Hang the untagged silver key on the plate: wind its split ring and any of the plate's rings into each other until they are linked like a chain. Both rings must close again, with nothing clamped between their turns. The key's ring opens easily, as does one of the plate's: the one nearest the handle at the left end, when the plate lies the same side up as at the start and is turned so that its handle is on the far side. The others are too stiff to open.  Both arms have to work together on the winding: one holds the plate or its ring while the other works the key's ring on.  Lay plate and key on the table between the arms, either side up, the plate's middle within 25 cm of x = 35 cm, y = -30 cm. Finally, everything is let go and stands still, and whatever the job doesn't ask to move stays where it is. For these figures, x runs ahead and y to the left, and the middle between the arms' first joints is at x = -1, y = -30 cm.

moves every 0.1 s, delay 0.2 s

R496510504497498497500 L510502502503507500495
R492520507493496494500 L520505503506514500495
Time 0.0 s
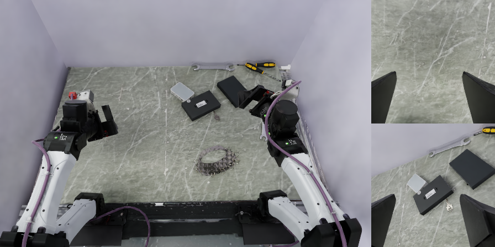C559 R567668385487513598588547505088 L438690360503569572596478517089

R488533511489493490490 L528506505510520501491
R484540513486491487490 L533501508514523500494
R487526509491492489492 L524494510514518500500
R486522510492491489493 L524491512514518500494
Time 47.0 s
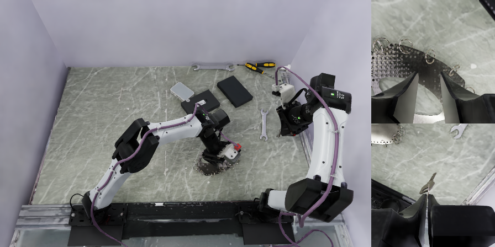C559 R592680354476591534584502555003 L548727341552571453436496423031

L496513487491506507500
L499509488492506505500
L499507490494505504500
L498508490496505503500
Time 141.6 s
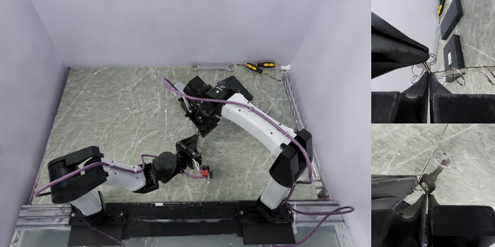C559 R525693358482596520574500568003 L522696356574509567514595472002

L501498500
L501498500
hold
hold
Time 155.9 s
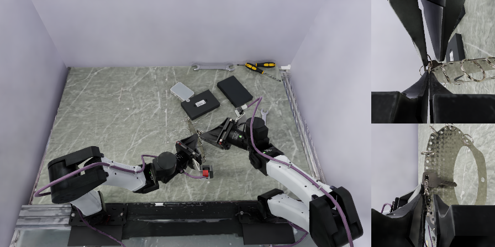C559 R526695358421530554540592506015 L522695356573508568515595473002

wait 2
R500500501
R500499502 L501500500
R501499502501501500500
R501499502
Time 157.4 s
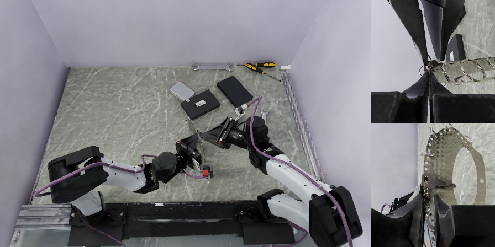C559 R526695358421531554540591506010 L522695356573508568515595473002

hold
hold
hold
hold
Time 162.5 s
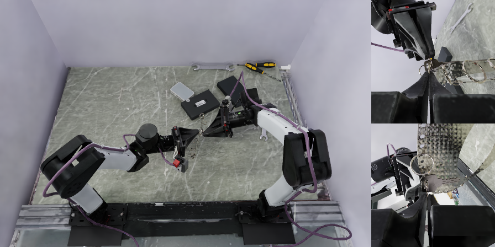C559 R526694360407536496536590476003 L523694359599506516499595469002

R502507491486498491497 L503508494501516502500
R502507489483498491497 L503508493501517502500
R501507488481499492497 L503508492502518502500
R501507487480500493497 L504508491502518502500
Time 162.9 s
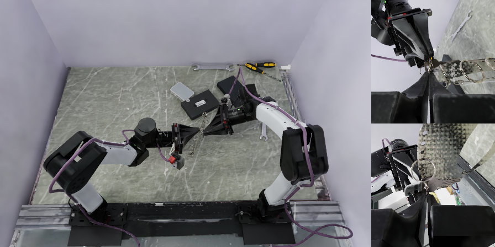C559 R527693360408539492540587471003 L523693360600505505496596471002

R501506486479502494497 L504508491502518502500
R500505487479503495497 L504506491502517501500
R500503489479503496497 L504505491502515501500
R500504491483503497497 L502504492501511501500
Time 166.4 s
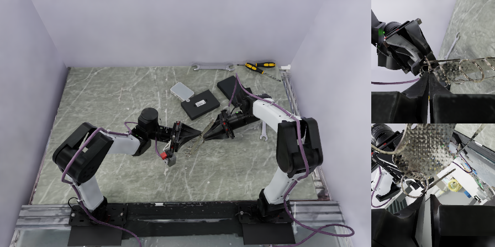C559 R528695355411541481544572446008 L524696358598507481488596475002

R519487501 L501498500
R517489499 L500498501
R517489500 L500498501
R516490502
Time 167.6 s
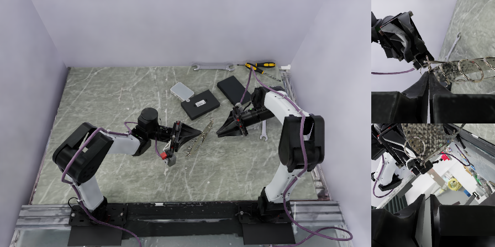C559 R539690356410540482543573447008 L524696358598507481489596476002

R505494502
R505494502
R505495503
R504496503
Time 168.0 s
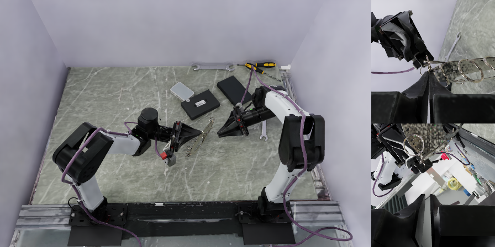C559 R539690356410540481544573447008 L524696358598507481489596476002

R502498501
hold
hold
hold
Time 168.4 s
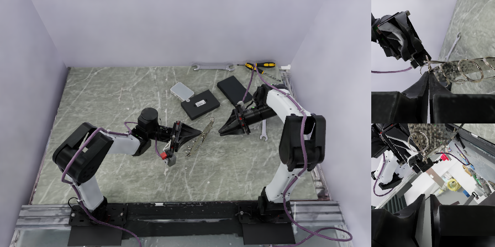C559 R540689357410541482544573447008 L524696358598507481489596476002

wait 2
R508500502507499496507
R515500504513498491507
R522500505519498487509 L499499499494497498500
R525498504523497485500 L499498499488493496500
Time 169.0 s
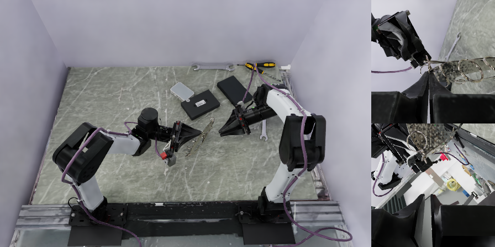C559 R542689357412543483546573450014 L524696358598507481489596476002

R525497502525496483506 L497498499483489495500
R525495503527495483500 L496503498480487495500
R526497504527495483506 L495503500478486495500
R527499505527495483500 L495501503478484494500
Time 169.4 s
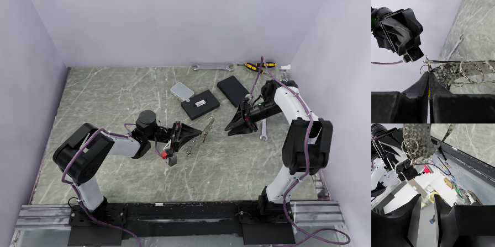C559 R548689359419558490557574465020 L524694356599501486494593465002

R527500507527495482506 L494501504478483494500
R527499509528495482500 L494501505478483494500
R527498510529495482506 L493499505478482494500
R528497512530496482500 L492496506479482493500
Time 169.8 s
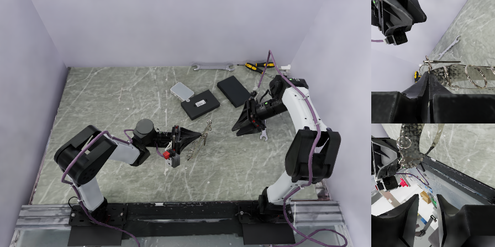C559 R556689359429570500569570482027 L524695355600496498502585447002

R529497512530496482505 L491495505479482493500
R529499513530496482500 L491495506479482493500
R529501512528496482506 L490497506479482493500
R528503511527496481500 L490498506479481493500
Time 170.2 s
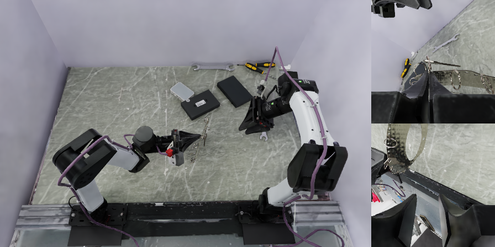C559 R563687361440579516580561500032 L524694355599493512513572432002

R528503512527496481506 L489500506478481493500
R528502513527496482500 L489501506478481494500
R522501513522497486500 L489504508483485496500
R521501514520497487500 L489506507484486497500
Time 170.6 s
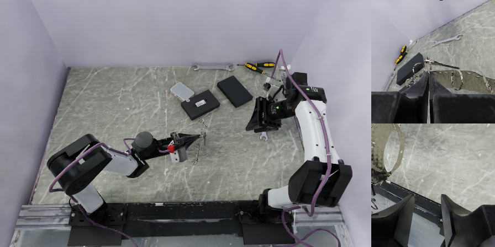C559 R570687361452582531588546515039 L523692355596490526527558423002

R518501514519497488500 L490509507484487498500
R518501513518498488500 L490510505484487498500
R514499512516498491500 L490508504488490499500
R513497513516499492505 L490508503486489498500
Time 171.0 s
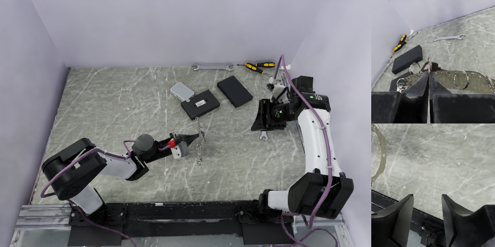C559 R575688363459582540591535523039 L522692356592491537537546419002

R512498513515499492505 L490509503483487498500
R510500511512499494500 L489509503480484497500
R507498510510500495500 L488508503479483496500
R506498510508500497500 L488508504478483496500
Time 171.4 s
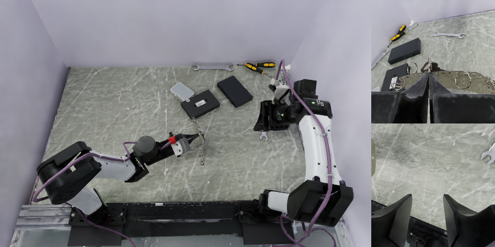C559 R577688363463580546592527527043 L522691355589494545544534417002

R504499509507500497500 L488509506477482496500
R504499508507500498500 L488508506478482496500
R503499508507501498500 L490505507479482495500
R503498507506501498500 L492500508483484495500
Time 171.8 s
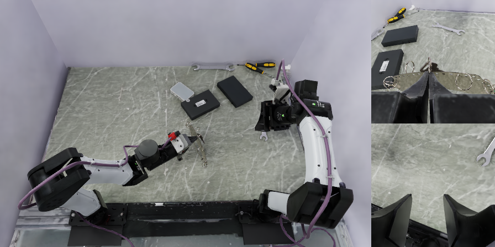C559 R578688364463580548592525528043 L520693353583501556555516418002

R502497507505501498500 L494497508487487495500
R501497505503501499500 L495497507492490497500
R500499503 L495497506495493498500
L496496506498495498500
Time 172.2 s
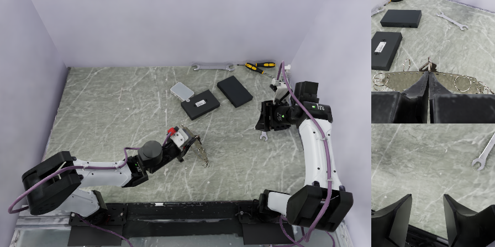C559 R579687366465578552593522529043 L519694353577508564564503423002

R498501499 L498494505500496498500
R498501498 L499492505501497498500
R499501498 L499492505501497498500
L500493503
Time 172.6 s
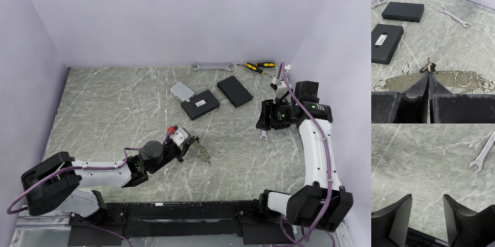C559 R579687366466578553593521529043 L518695354574510566566501425002

L500496502
R499501499
hold
hold
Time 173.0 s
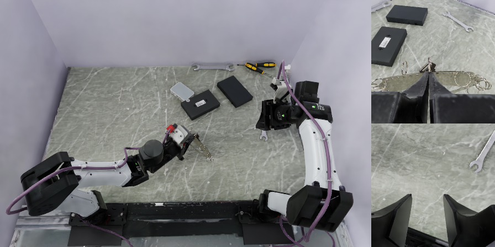C559 R579687366466578553593522529043 L518693355573508568568501427002

hold
hold
hold
hold
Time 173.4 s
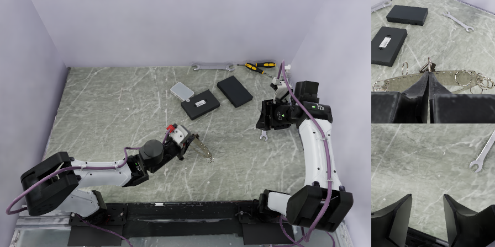C559 R579687366466578553593522529043 L518693355573508568568501427002

hold
hold
hold
hold
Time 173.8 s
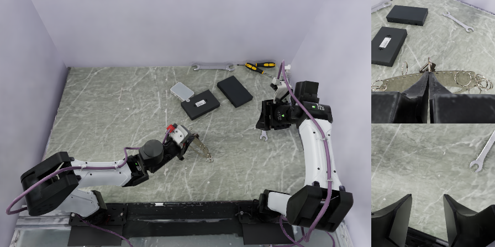C559 R579687366466578553593522528043 L518693355573508568568501427002

hold
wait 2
L506508499499500501500
L511515500497499503500
L519522503494499506500
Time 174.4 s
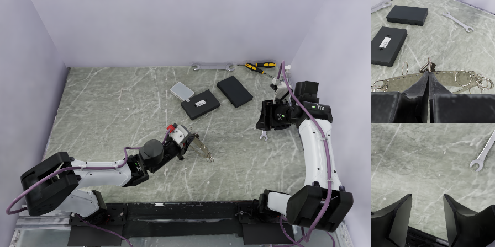C559 R579687366466578553593522528043 L518693355573508568568501427002

L522526507491497509500
L524526515488495512500
L523529520485493515500
L521536526483492518500
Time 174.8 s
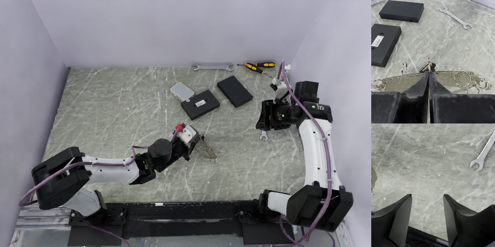C559 R579688366466578552593522528043 L526696356573515567567500426002

L517544528481492520500
L506545522484493518500
L501549523483492519500
L501550523482492519500
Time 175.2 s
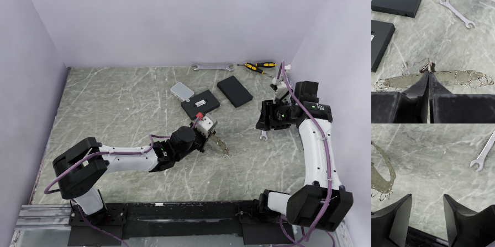C559 R579688366466578552593522528043 L537700365568531567571499429002

L503542521485493516500
L503546521484493517500
L498557517481494519500
L495558513482495520500
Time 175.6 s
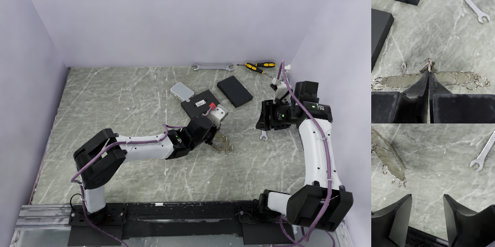C559 R579688366466578552593522528043 L542705372561543567574498433002

L490565509481495520500
L486564503481496520500
L490554503484497516500
L492544503487497512500
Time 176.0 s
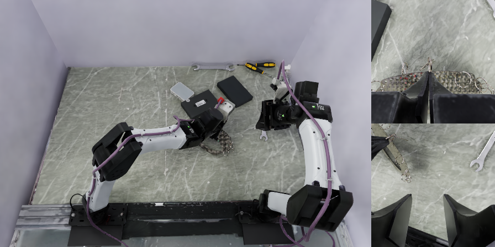C559 R579688366466578552593522528043 L546716378552558563577499436002

L489539501489498510500
L489535500491498509500
L489532500492498508500
L490528499493498507500
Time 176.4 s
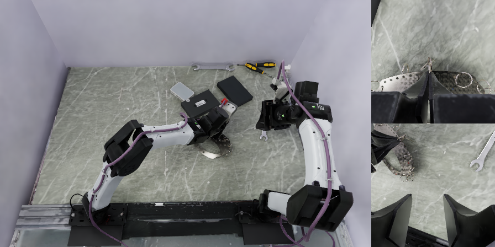C559 R579688366466578552593522528043 L547723380548565559578500437002

L489527499494498506500
L489526499495498506500
L489527499495498506500
L489527500495498505500
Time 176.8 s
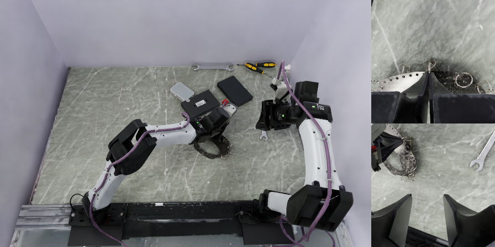C559 R579688366466578552593522528043 L547726380547567558578500438002

L490524500496498505500
L490520500496498504500
L490518500497498504500
L490517500497498504500
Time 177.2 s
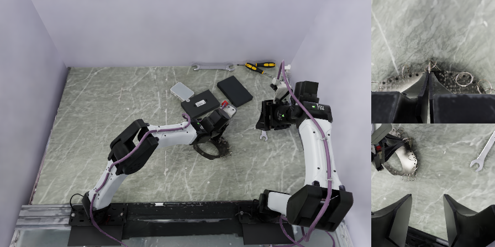C559 R579688366466578552593522528043 L547729380545568557578500438002

L490517500497499504500
L490517500497499504500
L491516500497499504500
L492514499497499503500
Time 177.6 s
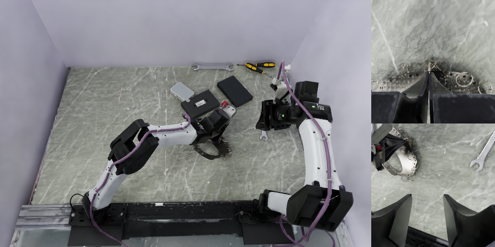C559 R579688366466578552593522528043 L546730380545569557578500438002

L494511497498499503500
L495508496498500503500
L496506496
L497503496
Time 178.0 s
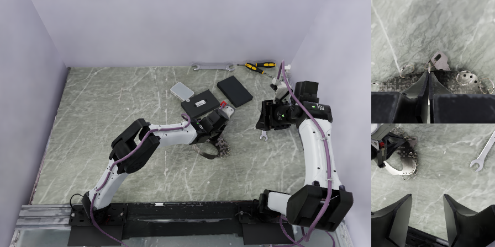C559 R579688366466578552593522528043 L545732381543570556579500439002

L498502497
L499501498
hold
hold
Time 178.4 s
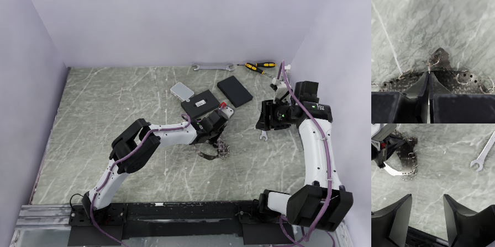C559 R579688366466578552593522528043 L544733380542571556579501439002

hold
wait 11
L500500500500500500514
L500499500500500499510
L500500500500500499509
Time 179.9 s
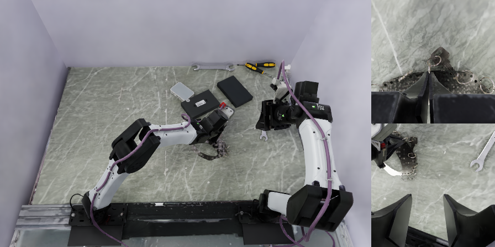C559 R579688366466578552593522528043 L544733380542572556579501439002

hold
L502497501
L503495501
L503494501501500499509
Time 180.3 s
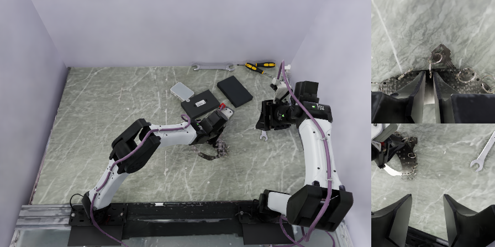C559 R579688366466578552593522528043 L543734380541572555579501439012

L503493501501500499509
L500483499501500499511
L498473498501500499505
L487461494501500499506
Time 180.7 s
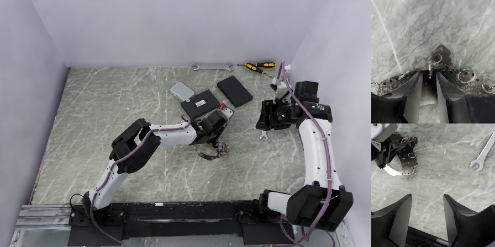C559 R579688366466578552593522528043 L544734380541572555579501439021

L476449491
L466447489501500498508
L460453488501500499506
L458467490
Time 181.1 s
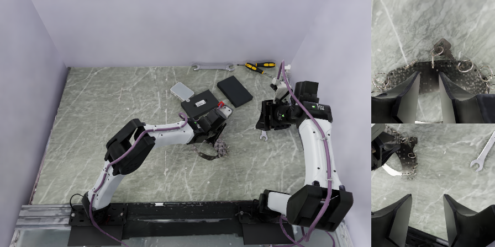C559 R579688366466578552593522528043 L540725377542571556579501439028

L454477492499500502506
L454480491498500502506
L456479490
L460477491499500501505
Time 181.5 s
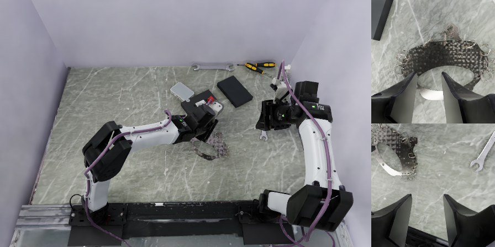C559 R579688366466578552593522528043 L528716373543571556579500439038

L466479492500501501505
L470484493
L473490493
L477492494
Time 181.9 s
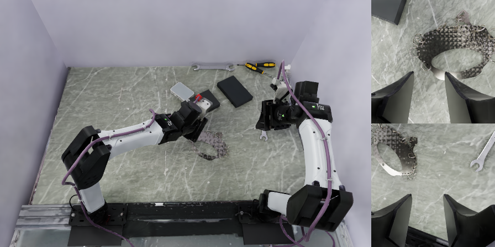C559 R579688366466578552593522528043 L519709371544570557580500439042

L480494495
L483494497
L484494497
L484494497
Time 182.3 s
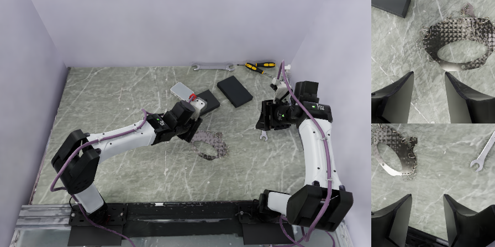C559 R579688366466578552593522528043 L514707370543570556579500439042

L484494497
L484494497
L487496498
L489498498
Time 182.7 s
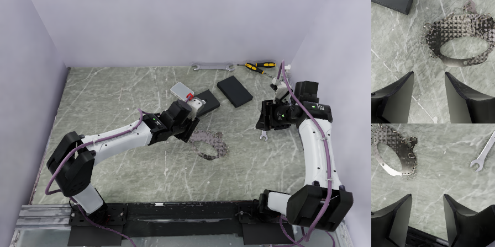C559 R579688366466578552593522528043 L512706369543570556579500439042

L491499498
L492500499
L492499499
L492498500
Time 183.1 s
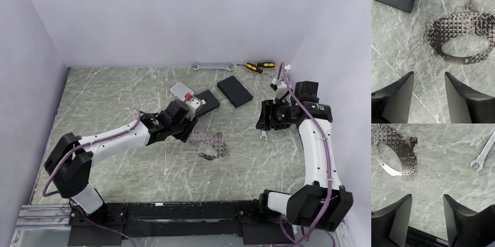C559 R579688366466578552593522528043 L511705369543571556579500439042

L493498500
L496498499
L499500499
hold
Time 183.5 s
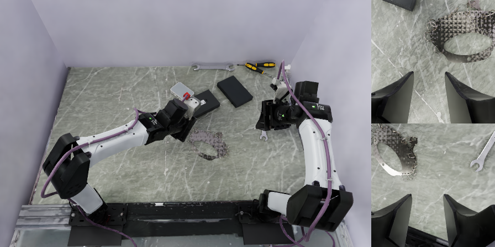C559 R579688366466578552593522528043 L509705369542571556579501439042

hold
hold
hold
hold
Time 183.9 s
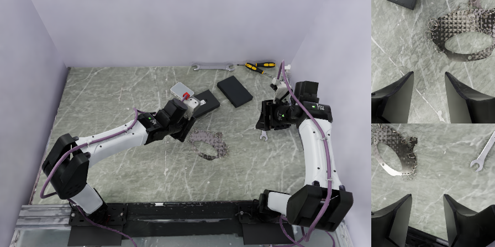C559 R579688366466578552593522528043 L509705369542571556579501439042

hold
hold
hold
hold
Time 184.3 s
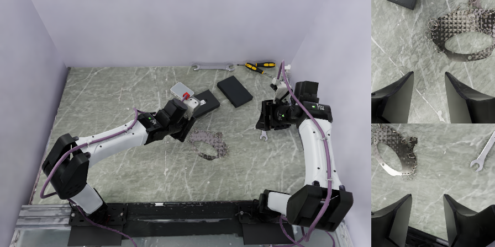C559 R579688366466578552593522528043 L509705369542571556579501439042

hold
hold
hold
hold
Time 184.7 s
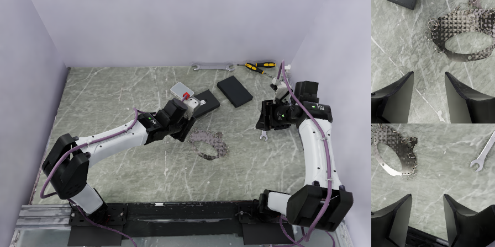C559 R579688366466578552593522528043 L509705369542571556579501439042

done
